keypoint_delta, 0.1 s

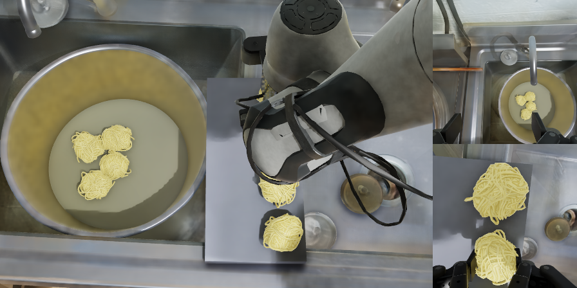R 104 917 392, 0 100 0, 100 0 9, 50. L -359 565 399, 1 89 46, 100 2 -6, 89. Camera 950, 0 92 38, 100 0 0

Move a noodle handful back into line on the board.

R501499497486500501513500503 L500500500505500500496500500
